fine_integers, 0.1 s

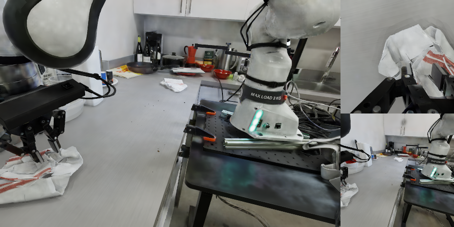R 515 331 92, -3 -10 -99, 25 96 -11, 35. Camera 179 567 373, 17 -87 -45, -97 -23 7
51479,33102,9171,-3955,-30972,1656,3461

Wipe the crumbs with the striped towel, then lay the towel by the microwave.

50961,33370,12274,-3954,-30951,1673,7512
